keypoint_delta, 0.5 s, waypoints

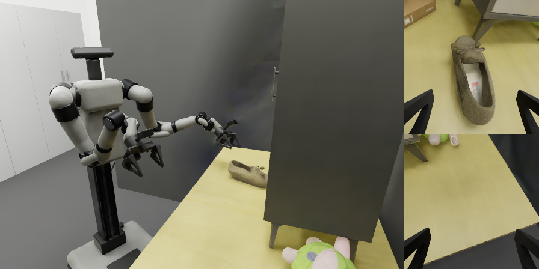R -176 410 776, 60 61 -52, -65 0 -76, 89. L 173 520 1239, 62 44 -65, -60 -27 -76, 89. Base. Camera 678, 0 34 94, 100 0 0

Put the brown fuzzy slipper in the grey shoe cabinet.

R500500500497500497503500504 L508576461493500498496502494 B500500500
